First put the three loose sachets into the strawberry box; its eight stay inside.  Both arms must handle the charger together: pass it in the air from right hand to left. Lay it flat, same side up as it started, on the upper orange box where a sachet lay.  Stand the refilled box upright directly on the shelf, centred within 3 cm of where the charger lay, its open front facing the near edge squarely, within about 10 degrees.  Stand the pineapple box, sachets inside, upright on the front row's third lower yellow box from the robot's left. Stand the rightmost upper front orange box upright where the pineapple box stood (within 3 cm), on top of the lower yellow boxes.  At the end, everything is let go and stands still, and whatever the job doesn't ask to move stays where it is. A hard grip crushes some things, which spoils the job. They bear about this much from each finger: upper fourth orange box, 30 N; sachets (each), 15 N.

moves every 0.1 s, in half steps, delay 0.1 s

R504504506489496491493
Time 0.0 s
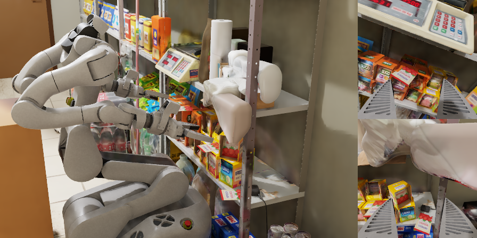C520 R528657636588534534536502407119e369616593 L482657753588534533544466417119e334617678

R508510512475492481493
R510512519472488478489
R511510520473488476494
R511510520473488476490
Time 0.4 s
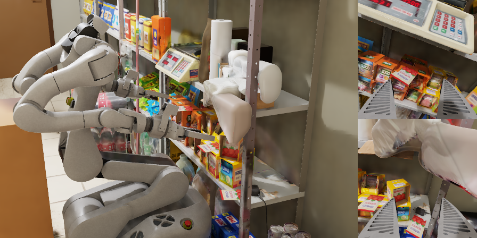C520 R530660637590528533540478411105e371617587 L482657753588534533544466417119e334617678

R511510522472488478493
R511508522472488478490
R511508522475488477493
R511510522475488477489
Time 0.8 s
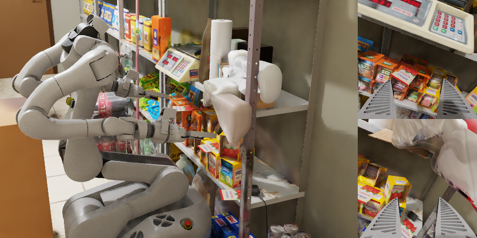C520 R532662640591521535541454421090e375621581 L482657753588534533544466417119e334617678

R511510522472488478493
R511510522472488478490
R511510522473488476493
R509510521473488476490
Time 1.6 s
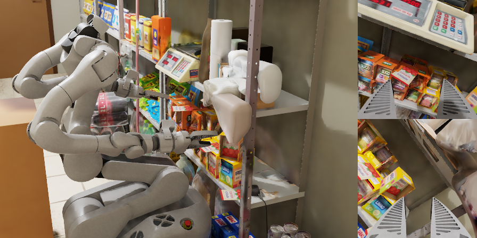C520 R537667646590507543528416454061e386630574 L482657753588534533544466417119e334617678

R509512521474488479493
R510510519473488476490
R511512522472488478493
R511512520474488479490
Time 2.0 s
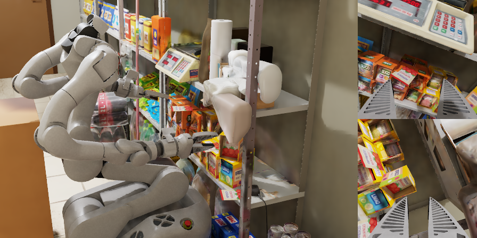C520 R538669650587502549517405474046e392633571 L482657753588534533544466417119e334617678

R513512516474488479493
R515512517476486480487
R519508518480484481491
R522504520483478484500
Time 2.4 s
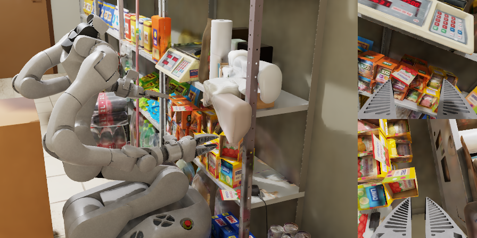C520 R541672653582499557505401491029e401636566 L482657753588534533544466417119e334617678

R523502522486474488500
R527500524491470490500
R531500525494466493500
R532498523495466496500
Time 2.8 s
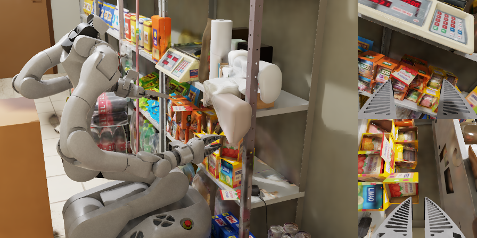C520 R545673657571499571500400498029e413638561 L482657753588534533544466417119e334617678

R529494520499470497500
R524492516499476497500
R516494509499486497500
R510498508500488500500
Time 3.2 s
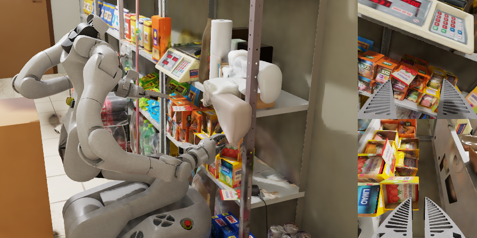C520 R550672660556499583498400500029e431639556 L482657753588534533544466417119e334617678

R509500510502488501500
R511496509500488500500
R511496509500488500500
R510498508500488500500
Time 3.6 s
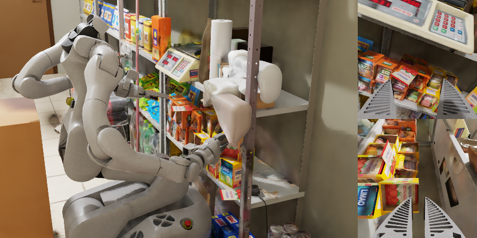C520 R551673662549499587499400500029e438639556 L482657753588534533544466417119e334617678

R511498509500490500500
R510496508501492498500
R507494505
hold
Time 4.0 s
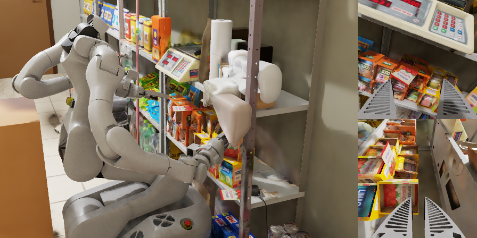C520 R553672663544499590499400499029e444640557 L482657753588534533544466417119e334617678

hold
R497502501
R497502501
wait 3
R507502516
R513504531499498502500
R522500537
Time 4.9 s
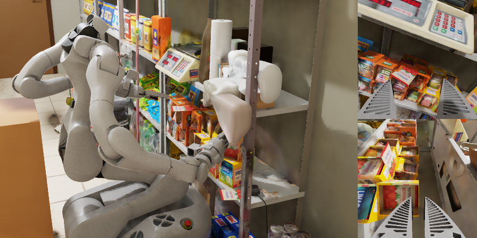C520 R553674666543500590500400500029e446641558 L482657753588534533544466417119e334617678

R524494536
R517492522
R513494505501502498471
R509498499500502500471
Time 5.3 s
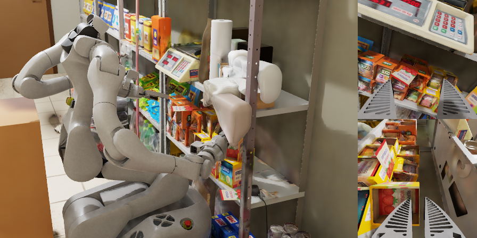C520 R555673671542499591499400500010e448643561 L482657753588534533544466417119e334617678

R507500499500502500490
R505500498
R505500498
hold
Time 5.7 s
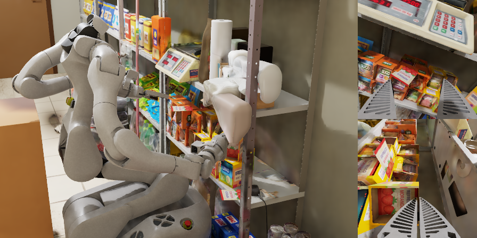C520 R556673671543499590499400500001e449643561 L482657753588534533544466417119e334617678

R503494499497500501499
R501488498492500503499
R499484497490502503499
R496484500492504503499
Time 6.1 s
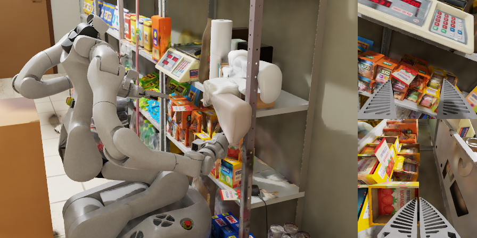C520 R557671671544504590501400504001e447642560 L482657753588534533544466417119e334617678

R493490501497516503499
R490494503500528500499
R486502503502534501499
R489502500503534499499
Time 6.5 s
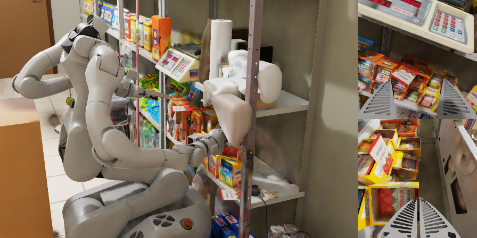C520 R556670672558506581502400506001e437642560 L482657753588534533544466417119e334617678

R491506501505520498499
R496506499508508497499
R501508498506502496499
R502504501
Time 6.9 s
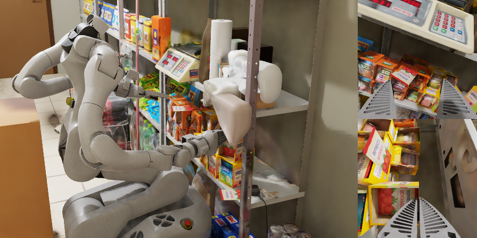C520 R555672672565503576501400502001e428645564 L482657753588534533544466417119e334617678

R500504500504500495499
R497506503504500495499
R499504504
R499502504
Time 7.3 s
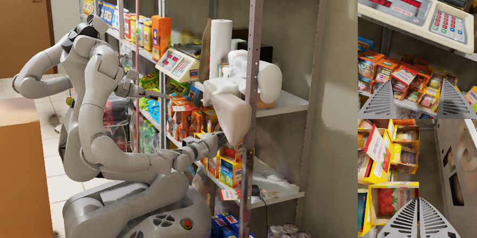C520 R556673671566499575499400500001e428646565 L482657753588534533544466417119e334617678

R497502503
R497502503
R497502503
R497502503
R497502503
R497502503
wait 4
R498502499500500500514 L501502503516504502488
R500500500500500500512 L503506503531508504488
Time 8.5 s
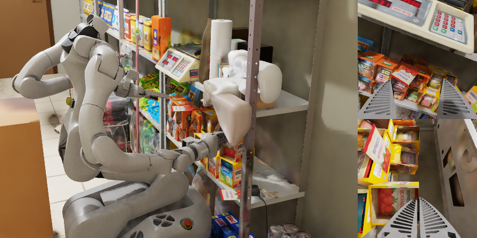C520 R555673672566499575499400500004e428646565 L482657753588533534544470415111e333616681

R500500500500500500526 L503508499537512504500e461486570
R503496499500500500518 L503508499537512504500e462488578
R488498487500500500509 L503510497539512505489
R473498476 L504508500537512504489
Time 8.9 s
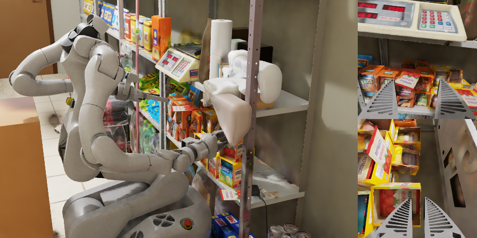C520 R554674672565500576499400500028e427645564 L483658754590526536538496408100e328615691

R463504468 L504508500537512504495
R461506469 L503506503538510502500
R458514487 L505504504538510502488
R457522506 L505504504540510503488
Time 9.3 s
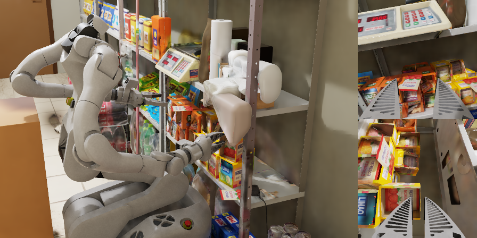C520 R548674667565499576499400500028e422643562 L483660754591520535531519407090e327616697

R458524513500504500500 L505504504540512503495
R461522512 L505506504538512502500
R460522514 L505504504538510502488
R460522514 L506504502538510502488
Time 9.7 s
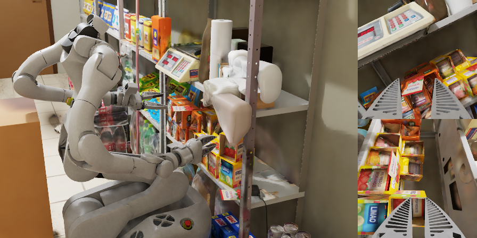C520 R537680671566499576499400500028e416642564 L484661755594513532523548415074e327618703

R462524513 L506504502537510504500
R463526511500504500500 L505506504537510504500
R462526513 L506508507538512502488
R464526514 L506510507538512502488
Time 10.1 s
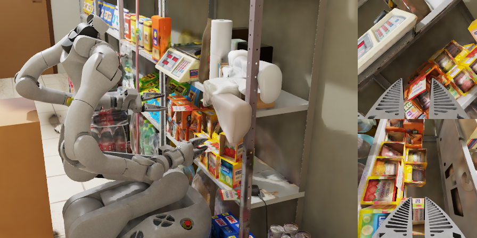C520 R529684675566499575499400500028e411642567 L484663756596507528515570430061e328620709

R467526513500504500500 L509512506538510502495
R464528514 L510514508538510502500
R475528518499504502500 L511518511538512502489
R488528523 L511518511538512502489
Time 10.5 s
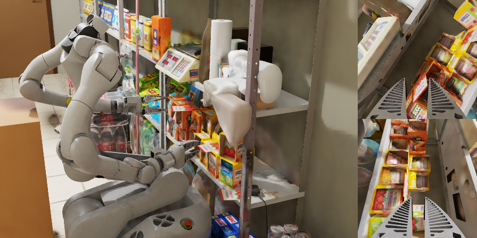C520 R521690680567500574499400500028e407643571 L485667758598503522508587451048e330623716

R498524527500504500500 L510520513538510502495
R500522528 L509522515538510502500
R508520529 L511522515535510503488
R516516526501504498500 L510518513529508503488
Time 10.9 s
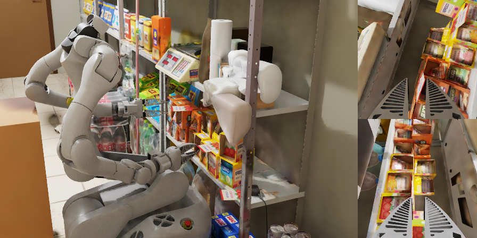C520 R519696686567500574500400500028e406646576 L487672760599501515503597475035e333626722

R519510523 L509512510523508501495
R514504512 L506506507514504502500
R514504508 L505504504513504501500
R511506511 L504506506513504501500
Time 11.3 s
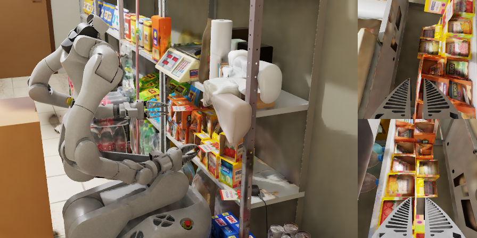C520 R521698690568500573500400500028e407648581 L488674761599500511501599487029e335628727

R511504511 L503508510513502501500
R510502508 L503506508511502500500
R509504506 L504504506509502499500
R509504506 L502504505508502501500
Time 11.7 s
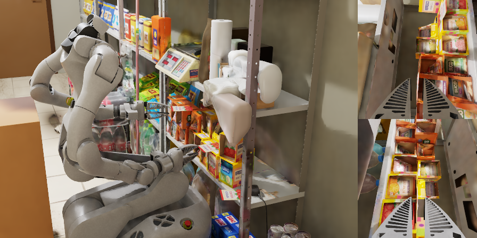C520 R521700692568500573500400500028e409650583 L489676762600500510501600494029e336628729

R509502506 L502504505508502501500
R509502506 L502504505508502501500
R507500503 L502502505506500500500
R506500500 L502498505
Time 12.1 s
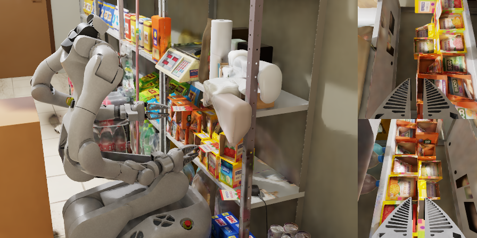C520 R522700694568500573500400500028e409650584 L489677762600500508500600498029e337628730

R505500498 L500498504
R505500498
R505500498
R505500498
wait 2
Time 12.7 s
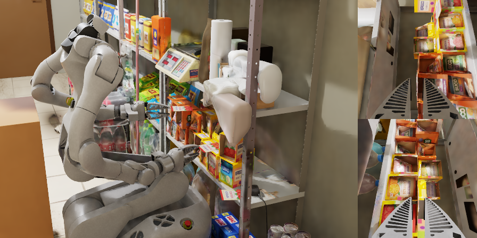C520 R523700693569500573499400500028e410651585 L489677763600500509500600499029e337629730

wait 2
R512500507500502500500 L516500502
R526498517 L531502504501498498500
R530498523 L539502500
R530496527 L538502502
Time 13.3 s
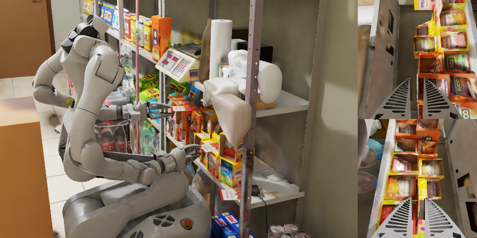C520 R527700696569500572499400500028e411652587 L494677764600499510501600500029e339631731

R517498517502500501478 L523502501500500500477
R506496507502500501478 L510502497500500500477
R499498502500500500493 L502504494499500502495
L501504496
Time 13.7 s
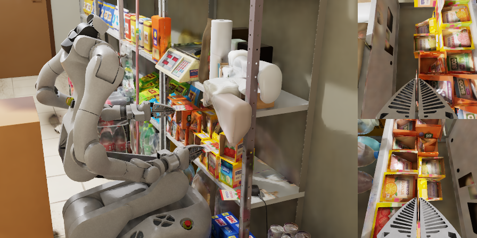C520 R529700698570500572499400500004e413653589 L496676764599499510501600500003e341633731

L500502496
L500502496
R490486494 L493488486498504499500
R479474487501498503500 L487472478498508499500
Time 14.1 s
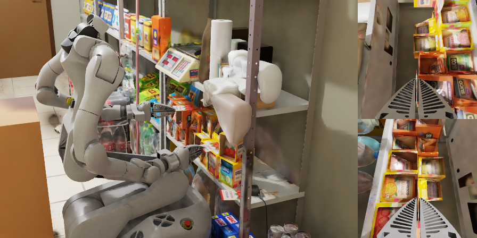C520 R528699698569499572499400500004e412652587 L496676763600499509501600500004e341632732

R471472471501496507500 L492466456500518500500
R471472460503496510500 L503472434499526502500
R470480468503496508500 L505478444499524502500
R467480465503494510500 L505478444502526501500
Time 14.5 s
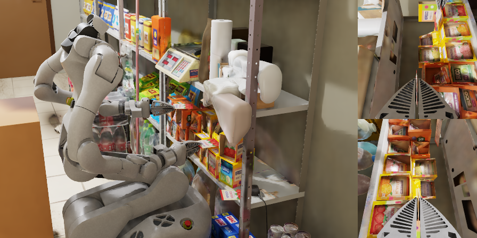C520 R523693693568501573504400498004e408648579 L496670753600499495501600499004e339628736

R462472455504492512500 L505476433500530500500
R465478464503492510500 L506480448500522500500
R464480462502490512500 L507484451501524498500
R466472452505490515500 L508484438501532498500
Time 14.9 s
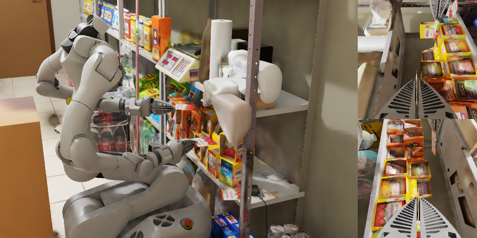C520 R518687685564504576511401495004e406641569 L497667742598500478500600500004e342625744

R468480468503492510500 L505486455500524500500
R477486465502490512500 L506492459500524500500
R493478448506488517500 L505500446500532500500
R502482441507486520500 L508502438501536498500
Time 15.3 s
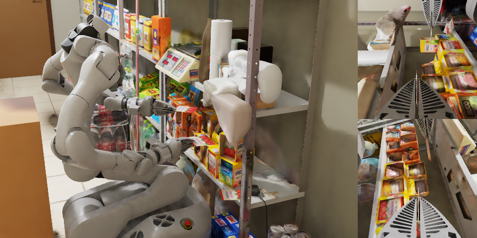C520 R516682677560506580519402493004e406635560 L497667733592500462500600499004e347624752

R510490442506484522500 L509504441501536498500
R507500466503488514500 L507502466503522499500
R511504468504488512500 L509502463503522499500
R528500451506488517500 L506512438501530498500
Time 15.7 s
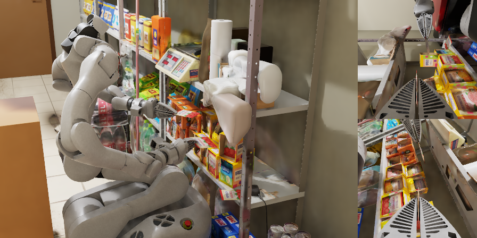C520 R519680666552509585534406489004e416628550 L498669720581500442499600499004e359625762

R526498461502490512500 L509502461501522496500
R522500466504490512500 L513500462501520498500
R531502461505490515500 L507510445500524500500
R535500460504490510500 L511506451501522496500
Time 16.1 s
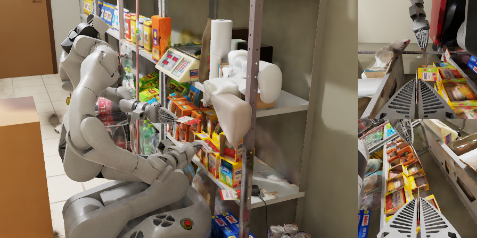C520 R525680657545512588545411489004e425626546 L499672708570500429499600499004e369627766

R520496478502492505500 L512498477501512496500
R517496483502494505500 L508496480501510498500
R517498483504494506500 L503502471500512500500
R516500483502496505500 L504502474500512500500
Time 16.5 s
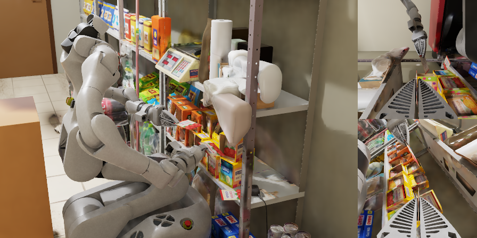C520 R529681653541512591550414489004e432625545 L500673702564500423500600500004e377630768

R515498484502496505500 L506500481501510498500
R512498487503496503500 L504500484501508498500
R510498491 L503498486
R509496493501498503500 L503498488500504500500e519492512
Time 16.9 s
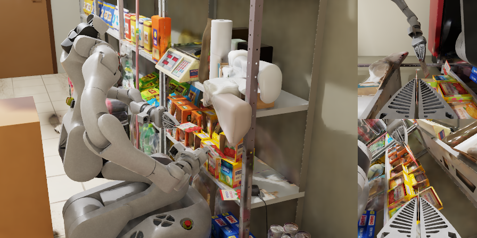C520 R531681650538512592552415490004e437626545 L501674699560500420500600500004e382630769

R509494493 L501502487500506500500e521490513
R507496492501498503500 L506496496
R505498493503498503500 L505498493501504498500
R507498494 L502502490
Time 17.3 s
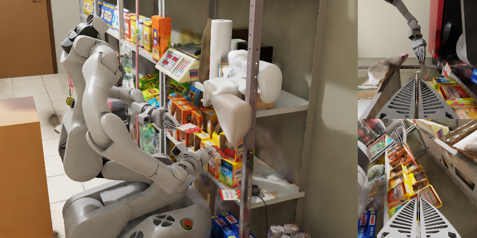C520 R532681649537512592554417489004e439625545 L501675697557500418500600500004e384630770

R505496498 L501498496
R503494499 Le509494506
R500496500 Le507494505
L503494503
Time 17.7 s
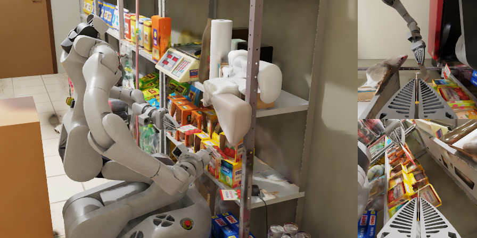C520 R533681648537512592554417489004e439626545 L500676696556500417500600500004e385630770

L504492501
L502494501
hold
hold
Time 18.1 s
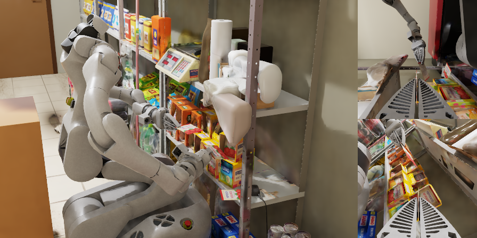C520 R532681648537512592555417489004e440626545 L501675696556500417500600500004e385630770

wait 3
R513504512501498498500
R523508524
R533506531503498497500
R535508531
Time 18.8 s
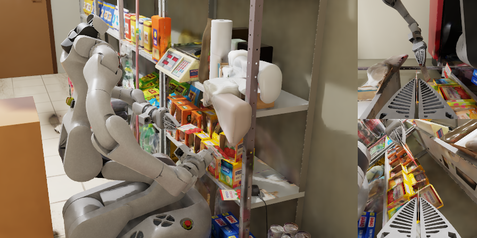C520 R535683652536511593555417489004e443629548 L501675696556500417500600500004e385629770

R531506525497496490500
R522508520491494485500
R514512512484490481500
R508518507479490477500
